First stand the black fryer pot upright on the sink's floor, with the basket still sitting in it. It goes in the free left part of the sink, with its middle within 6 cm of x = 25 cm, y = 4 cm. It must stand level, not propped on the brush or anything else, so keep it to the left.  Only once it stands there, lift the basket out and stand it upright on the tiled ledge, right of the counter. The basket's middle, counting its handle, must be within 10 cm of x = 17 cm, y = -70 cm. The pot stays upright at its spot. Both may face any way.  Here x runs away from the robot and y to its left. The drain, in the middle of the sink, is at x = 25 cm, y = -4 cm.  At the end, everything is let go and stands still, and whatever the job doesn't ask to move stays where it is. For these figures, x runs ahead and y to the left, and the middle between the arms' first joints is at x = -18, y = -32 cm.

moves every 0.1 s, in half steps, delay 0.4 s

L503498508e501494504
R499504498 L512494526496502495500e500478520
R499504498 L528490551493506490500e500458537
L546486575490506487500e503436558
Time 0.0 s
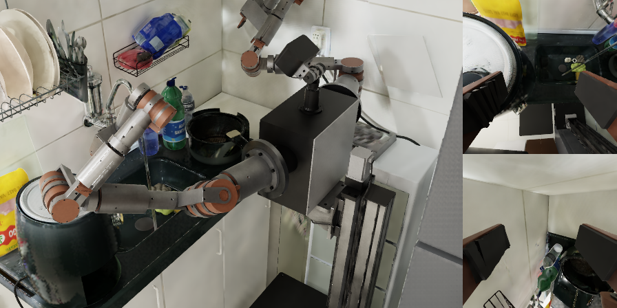C534 R513701766454581536565559451072e515702704 L414700549460584537562495578072e399692491

L561486595488506484500e509420576
L577492610483504480500e518410591
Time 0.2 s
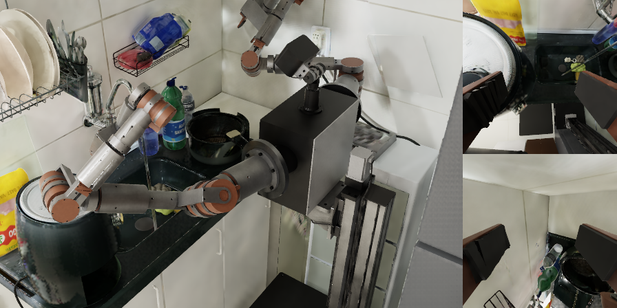C534 R513701766454581536565559451072e515702704 L415700551461584537562495578072e399691492

L592500623480500480500e531402609
L604510632479494478500e547400620
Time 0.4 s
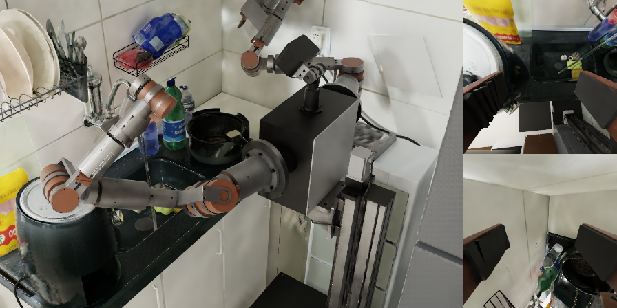C534 R513701766454581536565559451072e515702704 L419699558466587536564494577072e399686496

L613526635477488480500e564404629
L615542637478482484500e580410637
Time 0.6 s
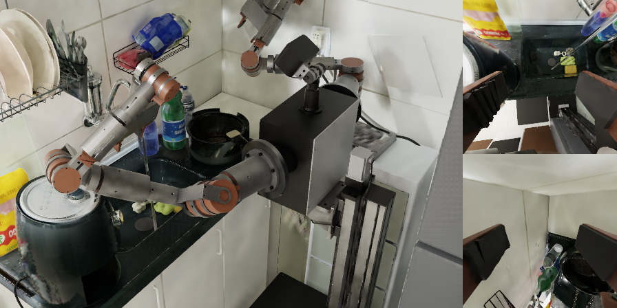C534 R513701766454581536565559451072e515702704 L426698569473591532565492575072e401678505

L614558639480474487500e596422643
L609574639482468493500e612436643
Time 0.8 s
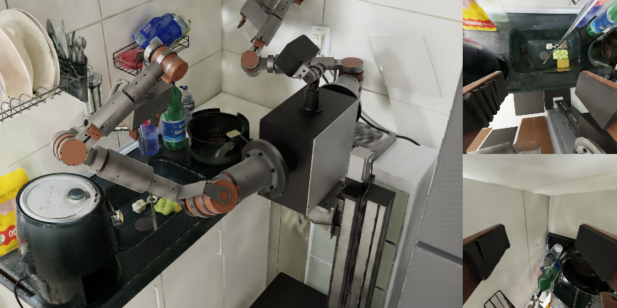C534 R513701766454581536565559451072e515702704 L437698583482595526564491576072e404667516

L598590634486466498500e626452638
L583600628491466504500e631470629
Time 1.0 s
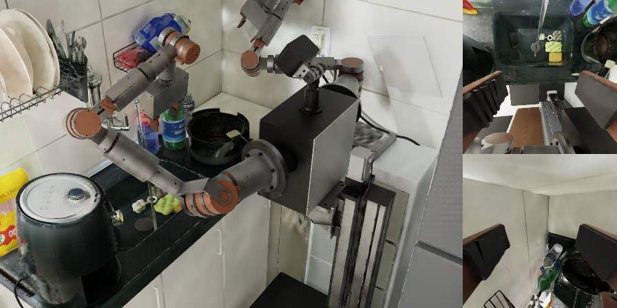C534 R513701766454581536565559451072e515702704 L450701597489598518559492580072e412657530

L565604621496464508500e633486618
L549606613501466512500e631502605
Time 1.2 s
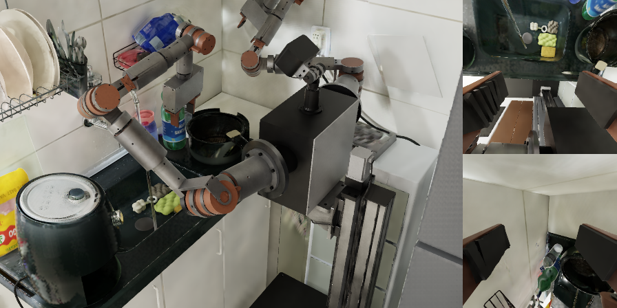C534 R513701766454581536565559451072e515702704 L462708613493599511550494586072e422650545

L532602603505470514500e625514591
L521592592508474514500e613522575
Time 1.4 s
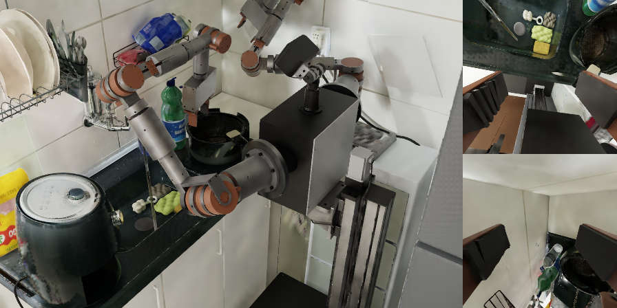C534 R513701766454581536565559451072e515702704 L472717627493600507538497592072e435645559

L510576577509478516500e598526561
L503562560508484514500e580526547
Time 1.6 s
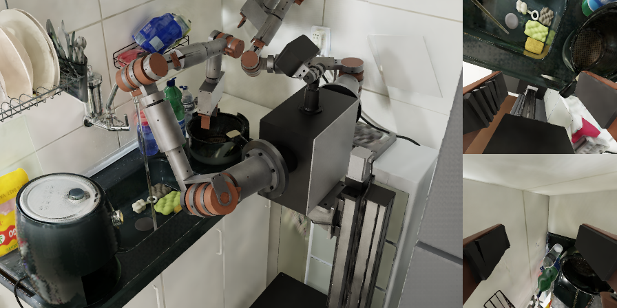C534 R513701766454581536565559451072e515702704 L479728641490599506526497597072e449644571

L500544543507490510500e558522531
L498524524505494506500e535512516
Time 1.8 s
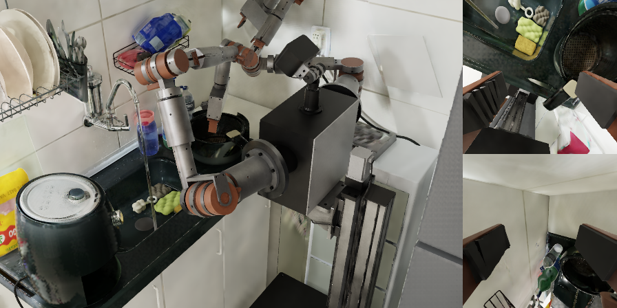C534 R513701766454581536565559451072e515702704 L483738652485599507515495599072e461646580

L499510508e516506508
hold
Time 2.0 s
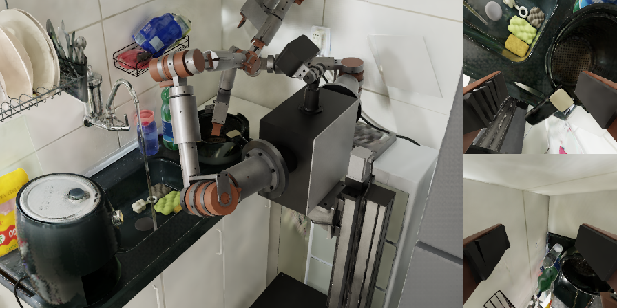C534 R513701766454581536565559451072e515702704 L484746660480598510508492599072e470648585

hold
hold
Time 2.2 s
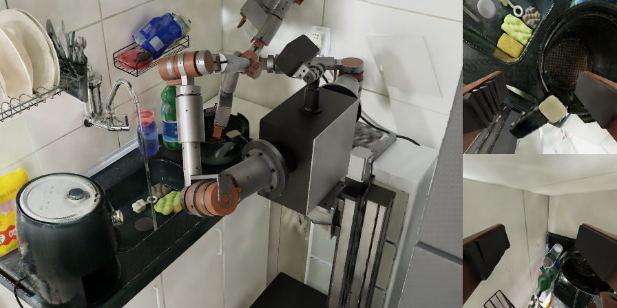C534 R513701766454581536565559451072e515702704 L484750664478597512506489599072e475650588

hold
hold
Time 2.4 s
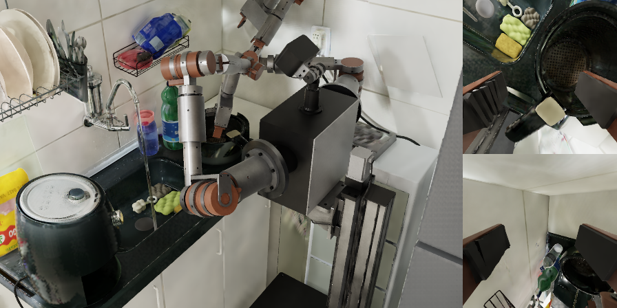C534 R513701766454581536565559451072e515702704 L484750664477597512505489599072e477651589

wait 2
L491526504497500500500e480516517
L474582512494500499500e440556550
L474626515492500496500e415592571
L488610507494500495500e432584556
L498554501e471540524
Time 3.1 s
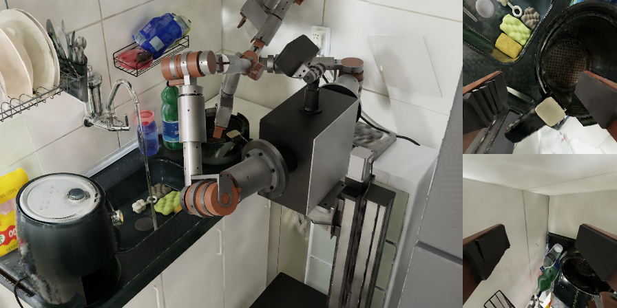C534 R513701766454581536565559451072e515702704 L484751665477597512505489599072e476652590

L502512499
hold
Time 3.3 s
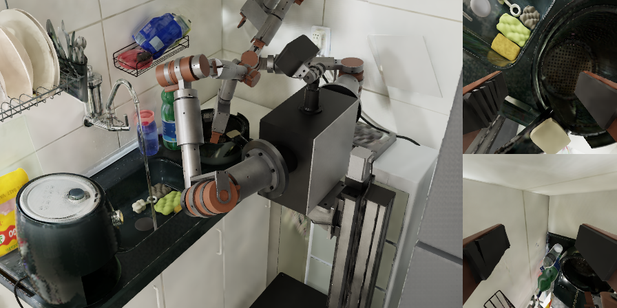C534 R513701766454581536565559451072e515702704 L481761667476597510504491600072e470658595

hold
hold
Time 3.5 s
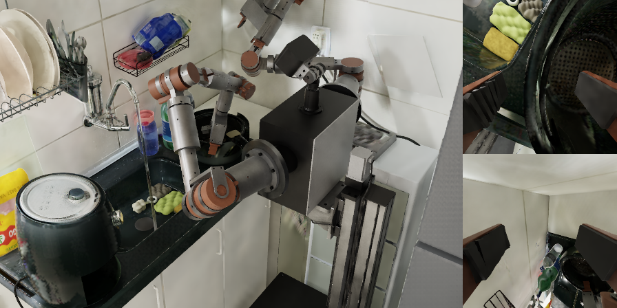C534 R513701766454581536565559451072e515702704 L480771667478597507504493600072e464666600

L500500500500500500460
L500500500500500500460
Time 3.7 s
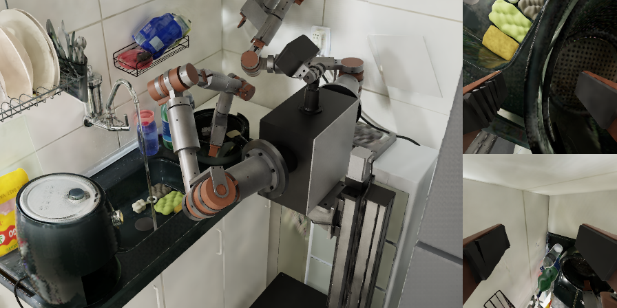C534 R513701766454581536565559451072e515702704 L480772666478597507504494600072e463666601

L500500500500500500460
L500500500500500500463
L500500500500500500479
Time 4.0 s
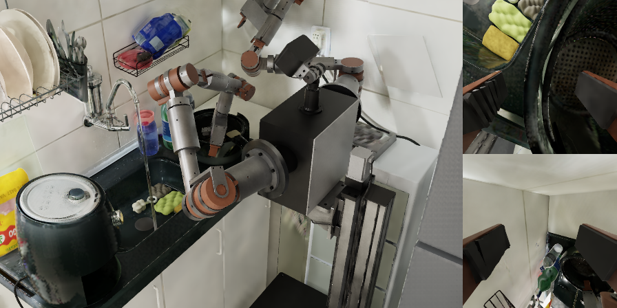C534 R513701766454581536565559451072e515702704 L480772666478597507504494600062e463666601

L500500500500498500490
L500500500500500500490
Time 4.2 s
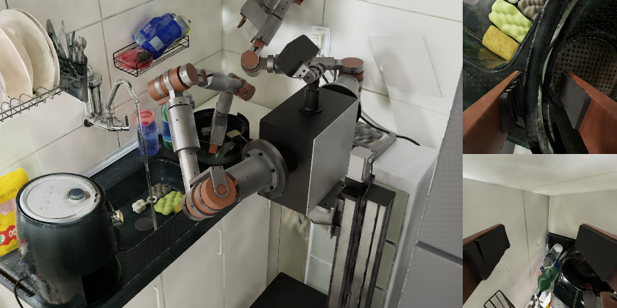C534 R513701766454581536565559451072e515702704 L480772666478597507504494600029e463666601

L500500500500500500490
L501472472
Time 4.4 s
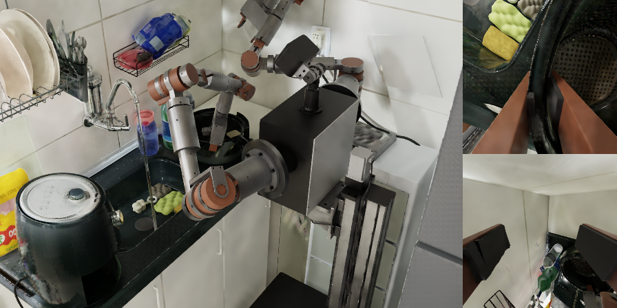C534 R513701766454581536565559451072e515702704 L480772666478597507505494600011e463666601

L503444440
L504430432
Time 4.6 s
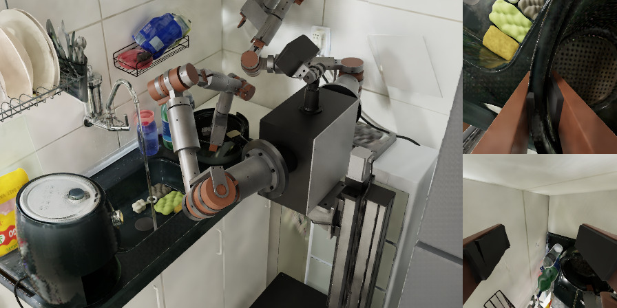C534 R513701766454581536565559451072e515702704 L480772666478597507504494600011e463666600

L502428436502502499490e464450442
L502430436e461456442
L504432435
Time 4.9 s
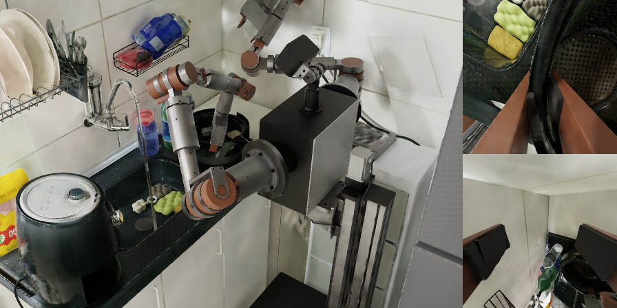C534 R513701766454581536565559451072e515702704 L480769661478597506504495600011e462663598

L503430433501502502490
L503430433
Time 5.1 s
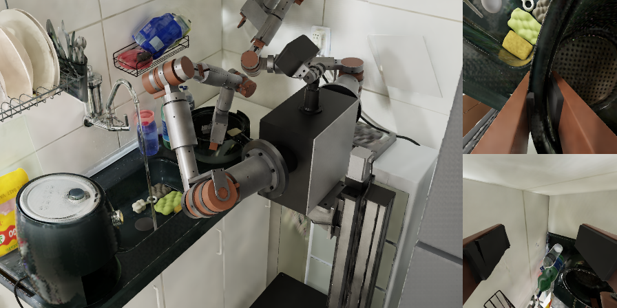C534 R513701766454581536565559451072e515702704 L480762654478597506505495600011e460656591

L502460463
L501488492
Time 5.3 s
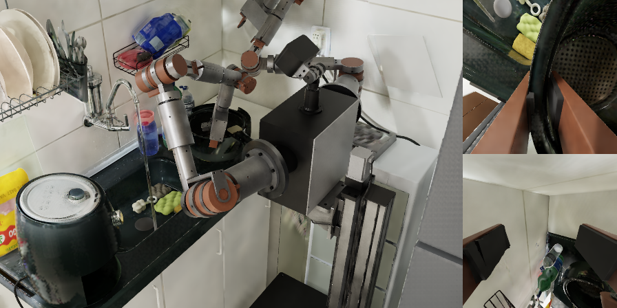C534 R513701766454581536565559451072e515702704 L481755647478597506505495600011e456652585

hold
hold
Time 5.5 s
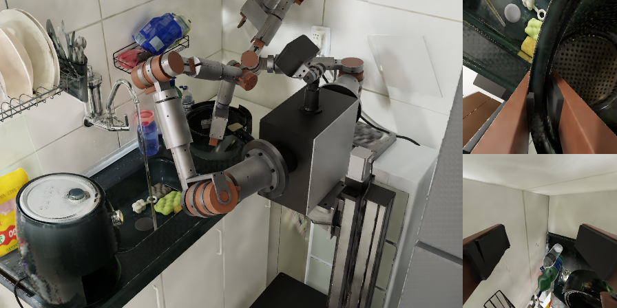C534 R513701766454581536565559451072e515702704 L481748639478597506506495600011e455647579

hold
L492504496500496500490e499500498
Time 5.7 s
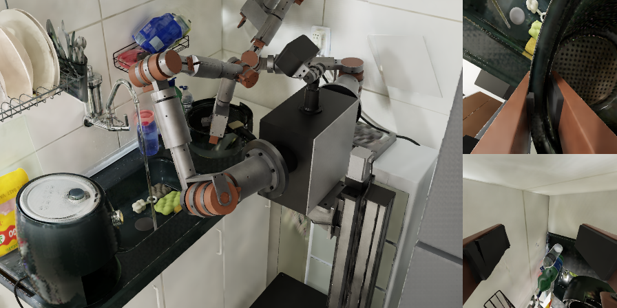C534 R513701766454581536565559451072e515702704 L481744637478597507506495600011e454645575

L468520484497484502490e504496495
L436538465492466506490e511490492
L409550445490450507490e516488488
L392554426490438510490e516484485
